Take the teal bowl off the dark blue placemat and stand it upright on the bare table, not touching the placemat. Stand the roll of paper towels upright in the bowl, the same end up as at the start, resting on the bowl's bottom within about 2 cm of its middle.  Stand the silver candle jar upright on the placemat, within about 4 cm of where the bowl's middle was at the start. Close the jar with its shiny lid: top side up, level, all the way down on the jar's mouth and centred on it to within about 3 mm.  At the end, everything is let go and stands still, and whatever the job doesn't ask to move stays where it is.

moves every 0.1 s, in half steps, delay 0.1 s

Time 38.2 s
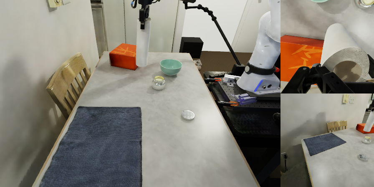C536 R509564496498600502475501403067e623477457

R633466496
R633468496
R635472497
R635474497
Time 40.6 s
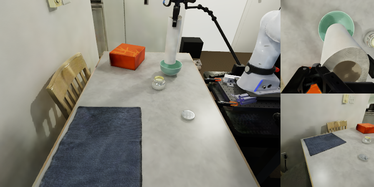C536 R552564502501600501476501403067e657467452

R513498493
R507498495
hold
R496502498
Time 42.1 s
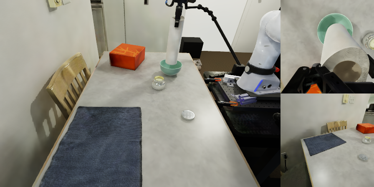C536 R554564500500600501476500403067e660467451

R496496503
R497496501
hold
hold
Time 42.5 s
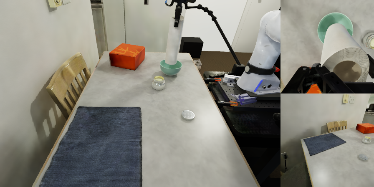C536 R554564501500600501476501403067e659467451

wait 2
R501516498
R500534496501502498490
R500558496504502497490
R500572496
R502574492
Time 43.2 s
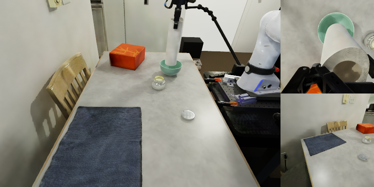C536 R553569501501600501476502403067e656467452

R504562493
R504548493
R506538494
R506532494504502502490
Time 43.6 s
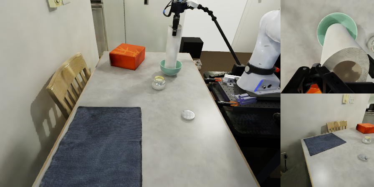C536 R553576501502600502476502403067e653467453

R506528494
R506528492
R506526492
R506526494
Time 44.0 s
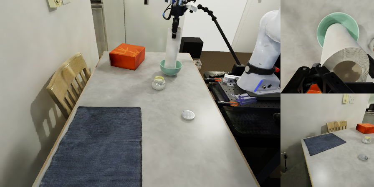C536 R552580501502600503477503403067e651467453

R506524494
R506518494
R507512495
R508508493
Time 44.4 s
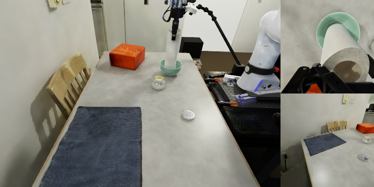C536 R552582501502600503477503403067e650468454

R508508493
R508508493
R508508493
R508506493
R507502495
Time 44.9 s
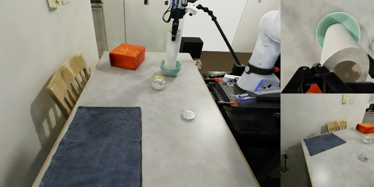C536 R552583501502600503476503403067e650468454

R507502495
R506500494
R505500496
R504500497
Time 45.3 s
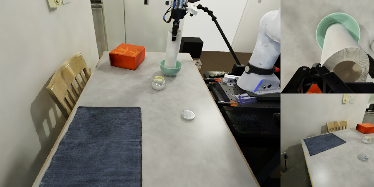C536 R553583500501600504475504403067e651467453

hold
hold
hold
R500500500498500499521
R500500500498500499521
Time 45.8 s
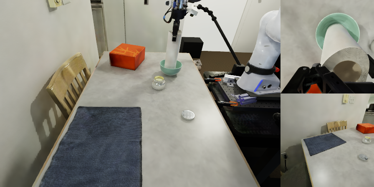C536 R553584500501600504475504403067e652467453

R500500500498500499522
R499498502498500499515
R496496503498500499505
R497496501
